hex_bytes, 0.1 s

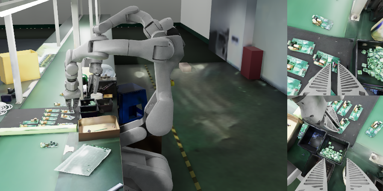R -332 685 1962, -13 96 -25, -61 12 78, 60. L -450 776 1864, -12 94 32, 93 0 36, 17. Base. Camera 802, 0 34 94, 100 0 0

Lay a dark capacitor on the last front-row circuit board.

8008008008008008007E082D7FC77F800800800D84800800800
